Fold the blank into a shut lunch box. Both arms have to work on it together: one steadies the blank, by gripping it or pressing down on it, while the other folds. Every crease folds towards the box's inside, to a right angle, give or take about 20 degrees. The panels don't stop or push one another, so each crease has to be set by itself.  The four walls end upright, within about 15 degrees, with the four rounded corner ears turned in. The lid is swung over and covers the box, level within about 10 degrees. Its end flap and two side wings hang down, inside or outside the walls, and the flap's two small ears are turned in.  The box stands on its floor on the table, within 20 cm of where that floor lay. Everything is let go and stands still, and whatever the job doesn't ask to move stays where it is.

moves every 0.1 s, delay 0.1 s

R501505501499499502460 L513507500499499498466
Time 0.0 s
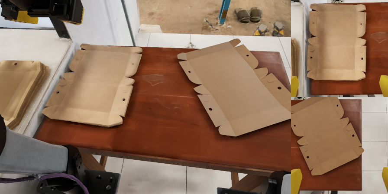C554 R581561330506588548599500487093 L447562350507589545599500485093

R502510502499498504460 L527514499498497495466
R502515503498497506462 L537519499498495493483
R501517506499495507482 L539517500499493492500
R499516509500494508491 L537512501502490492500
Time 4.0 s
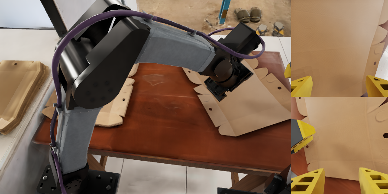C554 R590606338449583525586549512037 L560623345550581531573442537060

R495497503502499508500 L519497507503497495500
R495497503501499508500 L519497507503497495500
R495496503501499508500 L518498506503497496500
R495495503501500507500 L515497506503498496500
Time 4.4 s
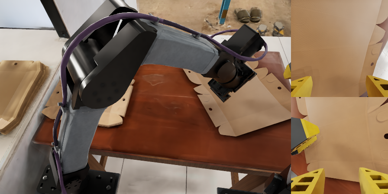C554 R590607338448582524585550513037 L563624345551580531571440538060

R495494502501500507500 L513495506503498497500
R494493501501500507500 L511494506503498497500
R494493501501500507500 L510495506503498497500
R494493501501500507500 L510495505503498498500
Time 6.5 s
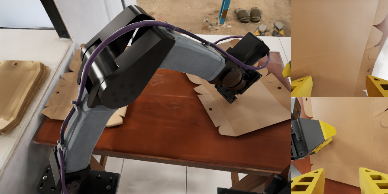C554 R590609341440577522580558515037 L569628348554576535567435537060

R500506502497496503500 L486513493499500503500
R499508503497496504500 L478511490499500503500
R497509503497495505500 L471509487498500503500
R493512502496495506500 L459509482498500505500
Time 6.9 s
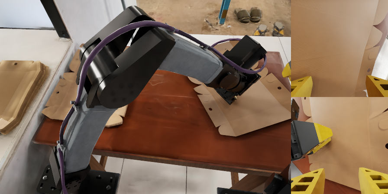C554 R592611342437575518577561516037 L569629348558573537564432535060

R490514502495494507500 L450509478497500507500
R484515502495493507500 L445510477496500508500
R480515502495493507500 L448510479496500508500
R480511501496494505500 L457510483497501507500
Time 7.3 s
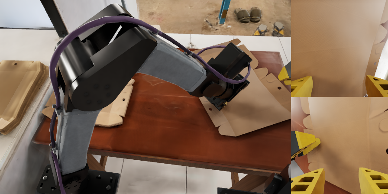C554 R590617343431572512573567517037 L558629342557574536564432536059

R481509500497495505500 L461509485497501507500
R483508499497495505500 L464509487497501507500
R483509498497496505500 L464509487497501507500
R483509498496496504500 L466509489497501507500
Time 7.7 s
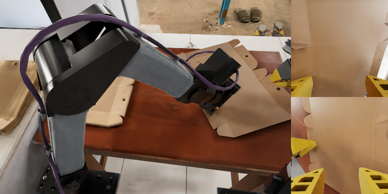C554 R587619344429570508570569519037 L552629339557573537564432536059

R485507497497496504500 L470509491497501507500
R485507497497497504500 L472509492497501507500
R485508496496497504500 L472509492497501507500
R484509496496497504500 L471509492497501507500
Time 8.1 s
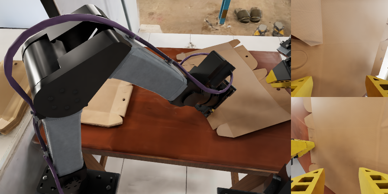C554 R585621345428569507568570520037 L549629337557573537564432536059

R483510495496496504500 L471509492496501507500
R485509495496497504500 L473509492496501507500
R487508494496498503500 L475509493496501507500
R489507494496498503500 L477509493496501507500
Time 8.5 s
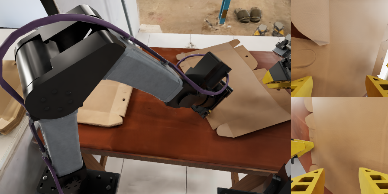C554 R583622345426568505567572520037 L547629337557573537564432536059

R490506494497498502500 L478509493496501507500
R490505495497498502500 L478509493496501507500
R490505495497498502500 L478509493496502507500
R492504496497499502500 L481509494497502507500
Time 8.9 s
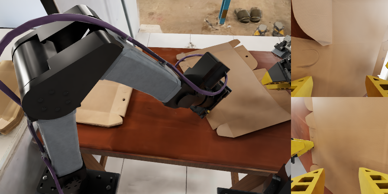C554 R581622344426567503566572520037 L545629337556574537565433536059

R496503497 L486508494497502506500
R499502498 L491507494498501505500
L493506495498501504500
L495506496498500503500
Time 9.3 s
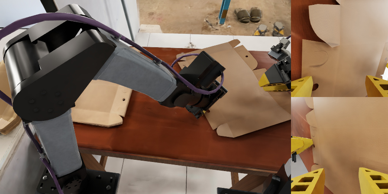C554 R580623344425566502565574519037 L543629336555575536567434536059

L496506496498500502500
L497506497
L497505497
L497505498
L497505498
L497505498
L497505498
L497505498
L497505498
L497505498
L497504498
L498504498
L498504499
L498504499
L498504499
L498504499
L498504499
L498504499
L498504499
L498504499
R511497505502501499500 L498498499
R522494511503502499500 L498492499
R531493516504503498500 L499482499
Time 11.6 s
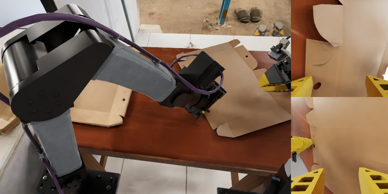C554 R581623345425566502565574518037 L543629336554576535567435536059

R537491519506504498500 L502473500
R536493516506503498500 L518467507
R534495516506502499500 L537459515503500495500
R529497513505501499500 L552460522505500491500
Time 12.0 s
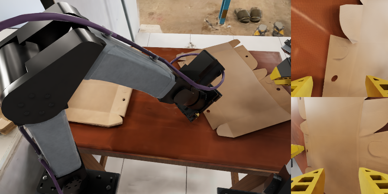C554 R594623352427568510568570518037 L538630333544585529574447541059

R523497509504501501500 L560463525507500488500
R515495503 L558468524508500487500
R511493500500500503500 L554467521508501486500
R504492496499499503500 L552466521509501485500
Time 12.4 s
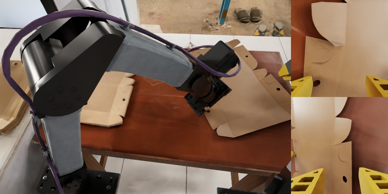C554 R602626356430569516571567521037 L545630336541587527576451543059

R499491494498499504500 L551464521510501484500
R496491493497499504500 L550465520510500484500
R496492492497499504500 L548466519510500484500
R496493493497499504500 L548466519510500484500
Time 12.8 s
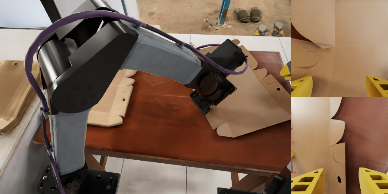C554 R603627357430569517571567521037 L549630338542587527576450543059

R496494493497499504500 L547467519510500485500
R496495493497499504500 L547468519510500485500
R497494493498499504500 L544469518510500485500
R497493493498499503500 L540469517510500485500
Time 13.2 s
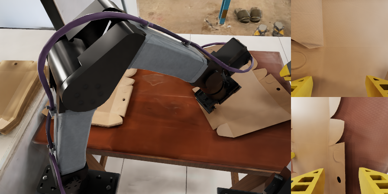C554 R602627357429569516571568521037 L552630339542587527576450542059

R497493493498499503500 L538468516510500485500
R497493493498499503500 L538468516510500485500
R497493493498499503500 L538469516510500485500
R497493493497499503500 L538468516510500485500
R496493493497499503500 L535469516510500485500
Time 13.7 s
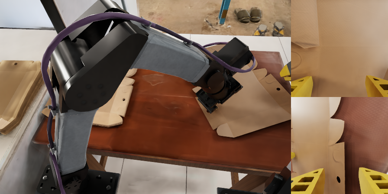C554 R603627356429569517571567522037 L553630339543586527575449542059

R495493493497499504500 L531470516509500486500
R494493493496499504500 L525474515508499487500
R494493493495500504500 L519479513507499490500
R493494492494500505500 L513486509505500492500
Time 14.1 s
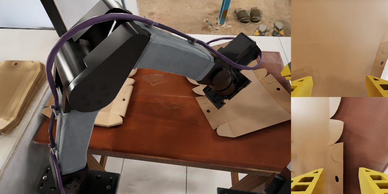C554 R604627357430569518571566524037 L559625342548581532572442539059

R492495491494500505500 L509490506503500494500
R491495490494500505500 L507492504502500496500
R491494490494500505500 L504495502
R491494490494500505500 L502497501
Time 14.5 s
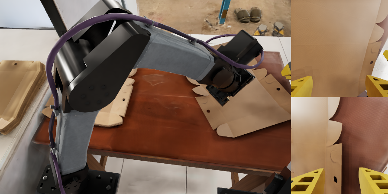C554 R604627357430569518571566524037 L561623343552578534569438538059

R491494490494500505500
R491494490494500505500
R491494490494500505500
R491497489494500505500 L501507500
R491500489494500505500 L502514500
R491502489494500505500 L503518500
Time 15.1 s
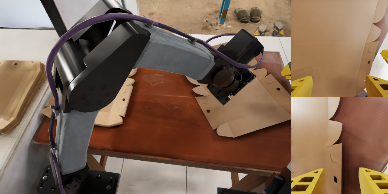C554 R603627357430569517571566524037 L562624343553577535568437537059

R492502491494500505500 L503521500
R493501492495500504500 L501517499
R493503492495500504500 L500514498
R492505492495500504500 L499513498
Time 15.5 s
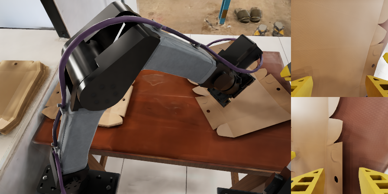C554 R603628357429569517571567523037 L563627344553578535568437538059

R491507492495500504500 L498515497
R492506493496500503500 L497517497
R492506494497500502500 L495519496
R492505496 L494520495
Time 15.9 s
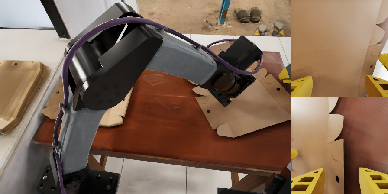C554 R601630354427567514568570520037 L564628345554576535567435537059

R494504498 L494518495499500503500
R498503500 L492518494498500503500
R500503501 L492518494498501503500
R500504501501500497500 L491518493498501504500
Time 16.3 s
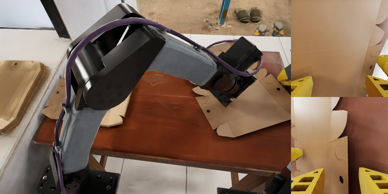C554 R600629354425565515567572519037 L565628345555575536566434537059

R500504501501500497500 L491518493498501504500
R501504501501500497500 L490518493498501504500
R503504503501499496500 L492516494498501504500
R503504503501499495500 L494512495498501503500
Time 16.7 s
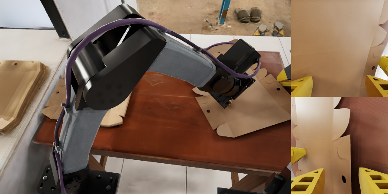C554 R599629353425564515566573518037 L564629345555575536566434537059

R504504503502499495500 L493512495498501504500
R504505503502499495500 L493512495498501504500
R505505505502499495500 L493512495498501504500
R505505506503499495500 L493512494498501504500
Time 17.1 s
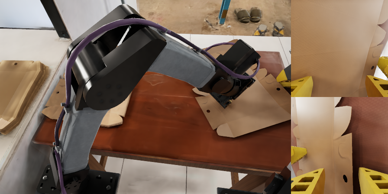C554 R599629352424564514565574518037 L564629345556575536565434537059

R505504506503499495500 L493512494498501504500
R505504506503499495500 L493512494498501505500
R506504505503499496500 L492512494497501505500
R506504506504500496500 L492512494497501505500
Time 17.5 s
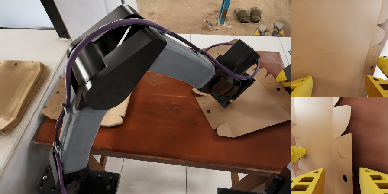C554 R599629352425565513566573517037 L565629345556575536565433536059

R506503505504500497500 L492512494497501505500
R505503505504500497500 L492512494497501505500
R504503504503500498500 L492512494497501505500
R502502503 L492512494497501505500
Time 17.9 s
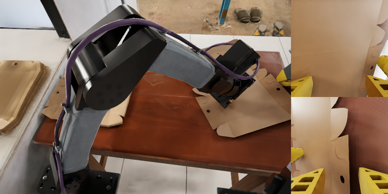C554 R600630353427567514568571519036 L565629345556574536565433536059

R501502502 L492512494497501505500
R501502501 L492512494497501505500
L492512494497501505500
L492512494497501505500
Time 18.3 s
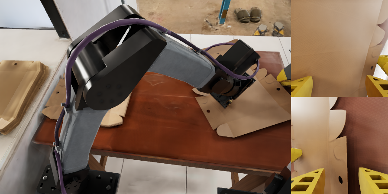C554 R600630354428567514569570519036 L565629345556574536565433536059

R499503500 L492512494497501505500
R498504499 L492512494497501505500
R496504499 L492512494497501505500
R493505498 L492512494497501505500
R491504497 L492512494497501505500
R489504497 L492512494497501505500
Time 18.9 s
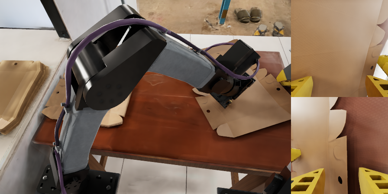C554 R600630354429569516570568521036 L565629345556574536565433536059

R488504497498500503500 L492512494497501505500
R488503497497500504500 L492512494497501505500
R488503497496500505500 L492512494497501505500
R489503497496500505500 L492512494497500505500
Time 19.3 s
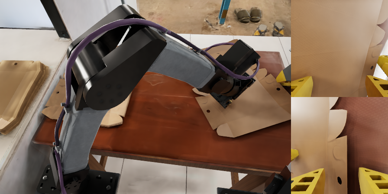C554 R600630353430569518572566522036 L565629345556574536565433536059

R489503497496500505500 L492512494497501505500
R489503497496500505500 L492512494497501505500
R489503497496500505500 L492512494497501505500
R489503497495500505500 L492512494497501505500
R488503497496500505500 L492512494497501505500
R489503497496500505500 L492512494497501505500
R489503497496500505500 L492512494497501505500
R489503497495500505500 L492512494497501505500
R488503497495500505500 L492512494497501505500
R489503497495500505500 L492512494497501505500
R489501498495499505500 L492512494497501505500
R490499499495499505500 L492512494497501505500
R489498499495499505500 L492512494497501505500
R489496498495499505500 L492512494497501505500
R488495497495500505500 L492512494497501505500
R488494496495500505500 L492512494497500505500
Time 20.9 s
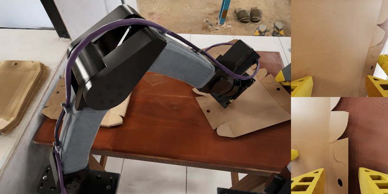C554 R599630354430570517572566523036 L565629345556574536565433536059

R486493495495500505500 L493511495498500505500
R483492494495500505500 L494510495498501504500
R483492494495500505500 L494510495498500504500
R484492494495500506500 L494510495498500504500
R487492495495501506500 L494510495498500504500
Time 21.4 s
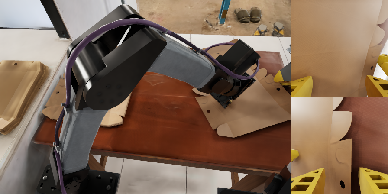C554 R598630354430570517572566524036 L565629345556574536565433536059

R489492494495501506500 L494510495498500504500
R489492494494501506500 L494510495498500504500
R489492494495501506500 L494510495498501504500
R489492494495501506500 L494510495498500504500
R490492494495501505500 L494510495498500504500
R491492495495501505500 L494510495498500504500
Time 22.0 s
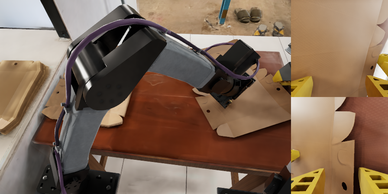C554 R597630354429569516571567523036 L565629345556574536565433536059

R494493496496501504500 L494510495498500504500
R497493497498501503500 L494510495498500504500
R499494499 L494510495498500504500
R500496500 L494510495498500504500
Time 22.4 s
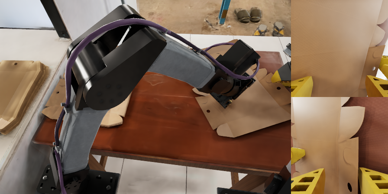C554 R595629352427567513569570520036 L565629345556574536565433536059

R501497501 L494510495498500504500
R502498502 L494510495498500504500
R502498502 L494510495498501504500
R502498502 L494510495498500504500
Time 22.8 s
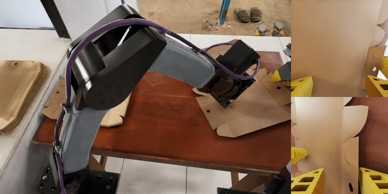C554 R594629352427567513568571520036 L565629345556574536565433536059

R503498501 L494510495498500504500
R503499501 L494510495498500504500
R502499501 L494510495498500504500
R502499501 L494510495498500504500
R502499501 L494510495498500504500
R502499501 L494510495498500504500
R501499501 L494510495498500504500
R501499502 L494510495498500504500
R501499502 L494510495498500504500
R501498501501500499464 L494510495498501504500
R500498501501500499464 L494510495498500504500
R500498501500500499486 L494510495498500504500
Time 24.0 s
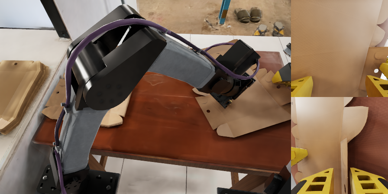C554 R595629352427567514568570520002 L565629345556574536565433536059

L494510495498500504500
L491495495499500502500
L489480494501500499500
L487465493502500497500
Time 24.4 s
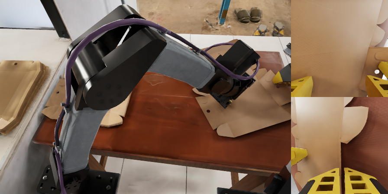C554 R595629352427567514568570520002 L564629344556574537565433536059

L489466495502500497500
R499496499500503500499 L487461493502498494500
R498495499500505500499 L484456491503496490500
R493497493500511500499 L478451486503494488500
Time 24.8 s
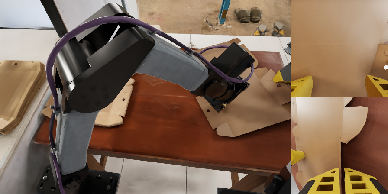C554 R594627352428568515569570520002 L556629339553578534568437538059

R488502489500516501499 L480445487504492485500
R486506487500517501499 L483441490506491481500
R490508491502518500499 L485438491507490478500
R494510494503517499499 L487435493508489475500
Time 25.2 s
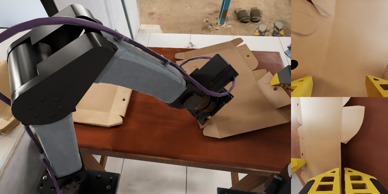C554 R588624346430567523570570509002 L541629328549581533568441543059

R498510498503514499499 L501434503509490474500
R497509498503514499499 L503434504509490472500
R494508496503516499499 L501437501509491471500
R490508491502516500499 L495440497509490471500
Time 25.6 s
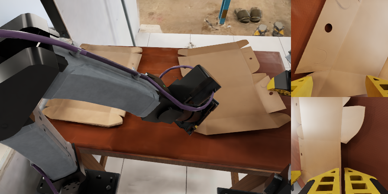C554 R584625342434568532571570499002 L531627322551578535562438547059

R489506490503518499499 L494442495508490470500
R489507491503519499499 L495443496508490468500
R490507493503517499499 L500446499508491469500
R488507492503518499499 L499449499507491469500
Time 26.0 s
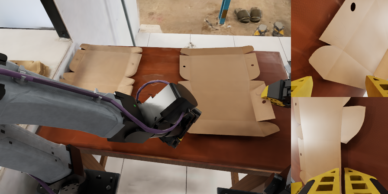C554 R577625335441568542570570486002 L520626314555574538555433550059

R484507490503520499499 L499450497507492468500
R487507493503516499499 L505450502507493470500
R485505494503517499499 L508450504507493470500
R484506494503519498499 L511450505506493470500
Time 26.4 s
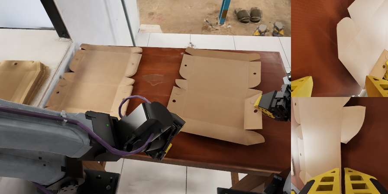C554 R571625329448568553566570475002 L513628309560570540548429552059

R487508493502515498499 L513450506506494472500
R488507493501516497499 L518448510506495474500
R489508494501519496499 L523448513506495476500
R483510489500519496499 L524450513507496477500
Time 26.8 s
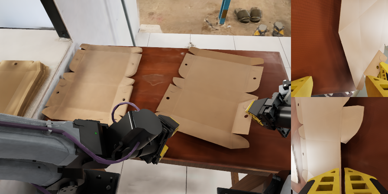C554 R562625323456567560562571466002 L510628307563566541543427553059

R484507491500520497499 L523450513507496478500
R497506501500517497499 L524450513507496478500
R505508505500513497499 L522453511506497480500
R512507509500510497499 L519461509505498483500
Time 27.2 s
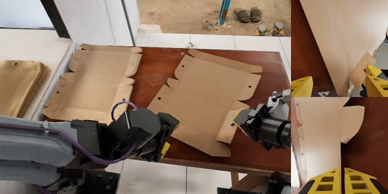C554 R555625318463566565558571460002 L512623308567560544536422552059

R511507509500507496499 L516469507504499487500
R510505509502505495499 L513484504502499493500
R509505509502503495499 L509499501500500500500
R509505508502503494499 L505513500498500506500
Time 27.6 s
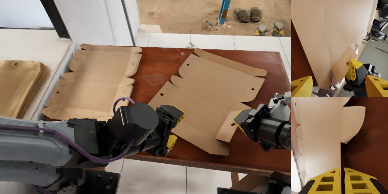C554 R556626319464567565555571457002 L516617310571552547528418550059

R509505508502503494499 L503522499497501510500
R508503508503502495499 L502518499497501508500
R507500508504502496499 L503515499498501507500
R505498507504501497499 L503512500498501506500
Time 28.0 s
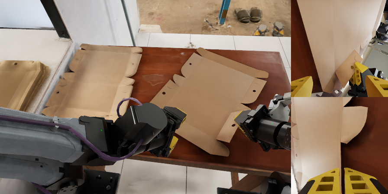C554 R557628319468569565557569455002 L516621310567559546534421552059

R503496506503500498499 L503513500498501506500
R501496504 L501511500498501505500
R500498502 L501512500498501505500
R500498501 L502513501498501505500
